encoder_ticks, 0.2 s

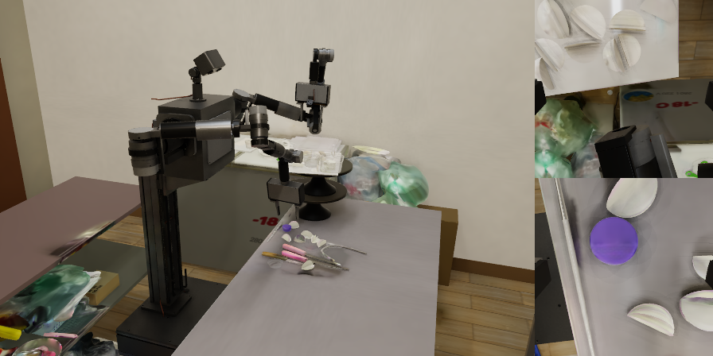R joints 2 113 -25 -68 101 55 7, 345 125 83, 3 20 -98, 99 -13 0, 82. L joints -157 -63 113 -110 93 -150 -159, 354 432 441, -4 1 -100, -100 2 4, 82. Camera 910 -1675 941, -32 88 -34, 94 34 0
2073,3336,1762,1275,3195,2675,2123,82,259,1328,3331,794,3106,340,244,82

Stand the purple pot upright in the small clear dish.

2059,3345,1753,1285,3186,2669,2127,59,259,1328,3331,794,3106,340,244,82
